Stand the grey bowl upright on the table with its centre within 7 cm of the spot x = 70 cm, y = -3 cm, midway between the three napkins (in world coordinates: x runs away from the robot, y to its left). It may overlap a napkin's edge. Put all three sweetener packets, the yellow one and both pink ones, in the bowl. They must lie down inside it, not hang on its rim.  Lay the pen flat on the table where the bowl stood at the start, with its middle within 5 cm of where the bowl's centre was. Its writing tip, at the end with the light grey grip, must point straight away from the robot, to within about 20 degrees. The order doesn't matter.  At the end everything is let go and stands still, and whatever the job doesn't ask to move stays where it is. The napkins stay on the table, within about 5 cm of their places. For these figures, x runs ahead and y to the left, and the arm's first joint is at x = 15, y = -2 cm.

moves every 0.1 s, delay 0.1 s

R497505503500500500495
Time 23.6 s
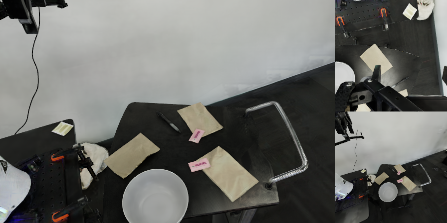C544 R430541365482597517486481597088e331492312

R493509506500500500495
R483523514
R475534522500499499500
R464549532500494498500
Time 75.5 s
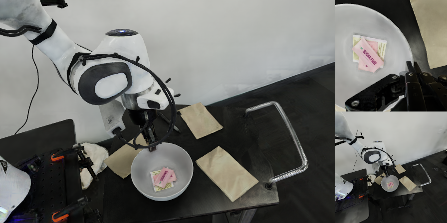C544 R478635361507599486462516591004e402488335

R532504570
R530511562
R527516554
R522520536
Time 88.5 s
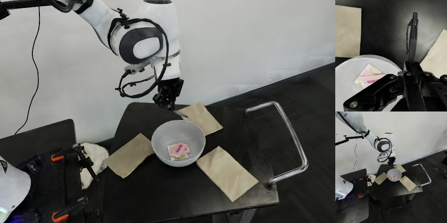C544 R491632390502600499559500581008e410493346

R477484432502462502493
R480487434502462501493
R481489435502462500493
R482492435502462500493
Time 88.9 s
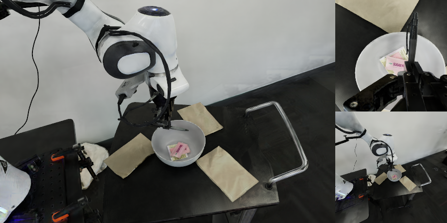C544 R487631367499600498520502598008e404489338

R483494434503462499493
R484498430503465499493
R485502427502467499493
R485509424502472499493
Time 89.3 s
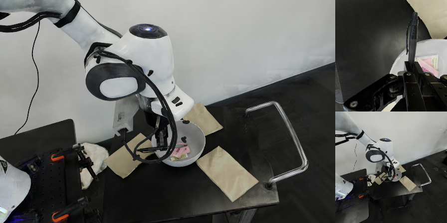C544 R485633347499600498484501599008e402487332

R485516423502477499493
R487526431502485499493
R489536440502492499493
R493540462502496499493
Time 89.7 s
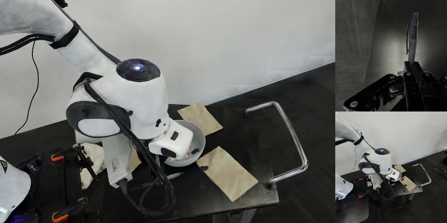C544 R481640325499600499466501594008e405489327

R496540479
R498533492
R501525497
R503514498
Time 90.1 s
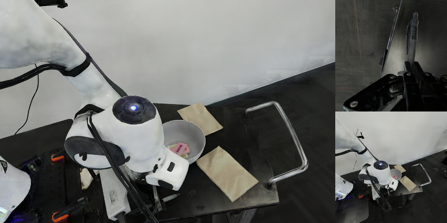C544 R479651320499600499465501594008e413493324

R505507497
R505502497
R504501497
R503500497
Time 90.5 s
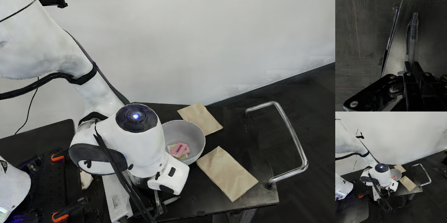C544 R480655320499600499464500593008e416495324

R502500497
R502500497
R502500497
R502500497
R502500497
R502500497
R501500497
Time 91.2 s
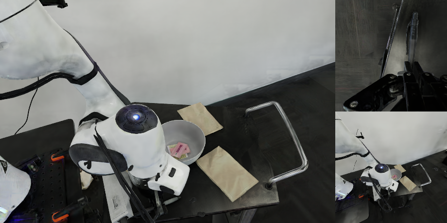C544 R480655320500600500464500593008e417496324

R501500498
R501500498
hold
hold
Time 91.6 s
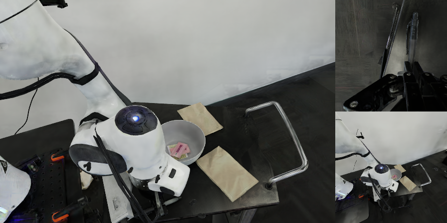C544 R480655319500600500464500593008e417496324

hold
hold
hold
hold
R499495501500500500529
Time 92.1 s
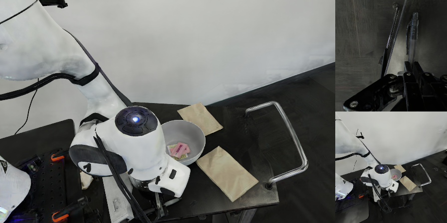C544 R481655319500600500464500593008e417496324

R499489501500500500529
R498473500500500500527
R498456499500500500518
R497433498500500501509
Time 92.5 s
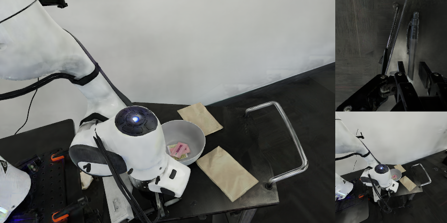C544 R481654319501600500464500593032e415495324

R494415497
R491410496
R488412496
R485428496
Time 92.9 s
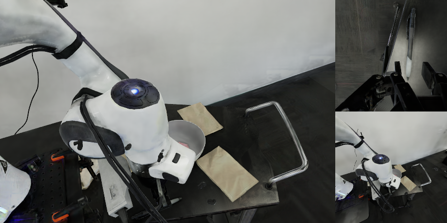C544 R483632317501600500464500593036e401487325

R484444497
R484463498
R484475499
R485484500
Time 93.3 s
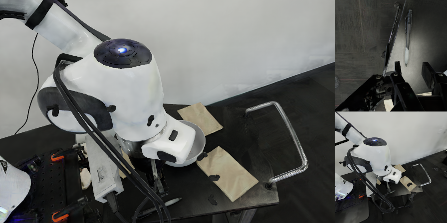C544 R483620316501600500464500593036e389483326

R486489501
R487490501
R487491501
R488491501
R488490501
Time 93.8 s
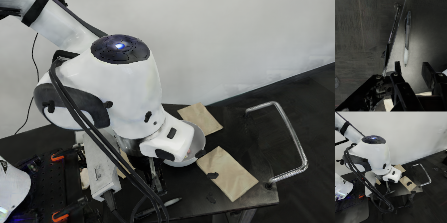C544 R482620316501600500464500593036e387483326

R490491500
R492492500
R495495501
R498499501
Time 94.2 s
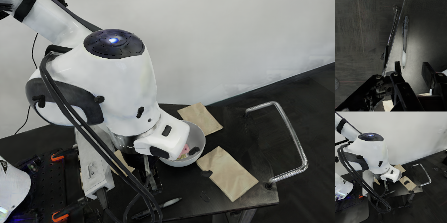C544 R479617316500600500464500593036e384482326

hold
R502503501
R503503501
R503502500
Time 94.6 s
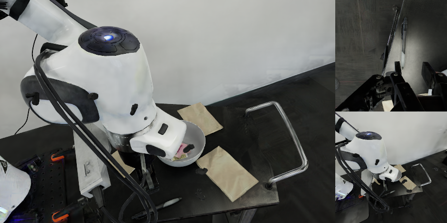C544 R479617316500600500464500593036e383482327

R503502500
R503502499
R503502499
R503502499
R503502499
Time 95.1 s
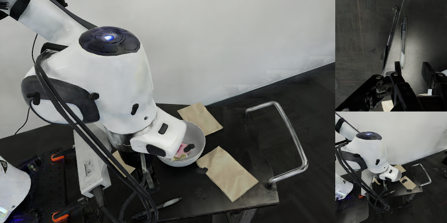C544 R479617317500600500464499593036e383482327

R504501499
R504500499
R503500499
hold
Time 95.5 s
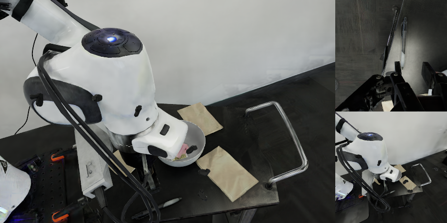C544 R479617316499600500464499593036e384482326

hold
hold
hold
hold
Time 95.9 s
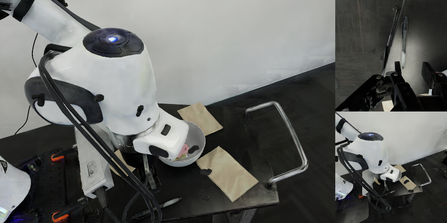C544 R479617316499600500464500593036e384482326

hold
hold
hold
hold
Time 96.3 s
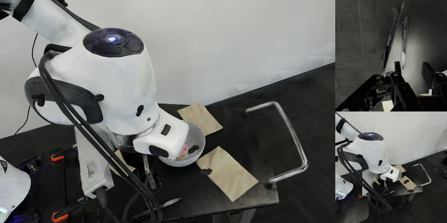C544 R479617316500600500464500593036e384482326

hold
hold
hold
hold
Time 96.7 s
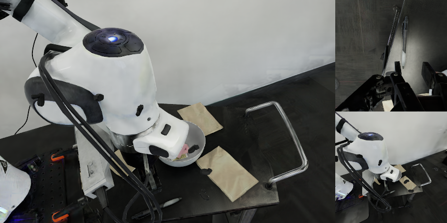C544 R480617316500600500464500593036e384482326

done
